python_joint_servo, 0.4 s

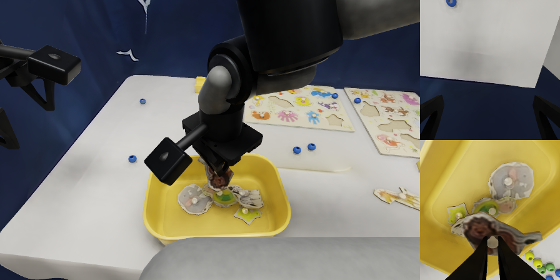R joints -113 36 -85 -133 33 39 -61, 272 47 104, -2 -1 -100, 74 67 -2, 10. L joints -95 106 -73 -128 9 13 -92, 304 341 179, -4 0 -100, -100 -1 4, 90. Torso joints 400. Base. Camera 61 61 390, 70 0 -72, 0 -100 0
right.servo_j([-1.976, 0.626, -1.489, -2.329, 0.573, 0.677, -1.073])
right.gripper.move(0.010)
left.servo_j([-1.655, 1.856, -1.282, -2.233, 0.162, 0.231, -1.602])
left.gripper.move(0.090)
torso.move(0.400)
base.move(0.000, 0.000, 0.000)

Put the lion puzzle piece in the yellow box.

right.servo_j([-1.975, 0.411, -1.488, -2.299, 0.696, 0.774, -0.908])
right.gripper.move(0.000)
